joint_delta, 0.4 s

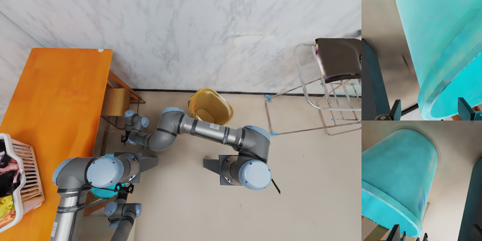R joints -17 -190 -38 -50 138 50, 153 444 364, -74 13 -66, 17 -91 -37, 87. L joints -267 -177 -116 -26 84 24, -142 458 323, 74 14 -65, 16 91 37, 75. Camera 67 1 1514, 27 0 -96, 2 -100 0

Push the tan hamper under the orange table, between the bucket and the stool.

R500500500500500500501 L512593499407509508513
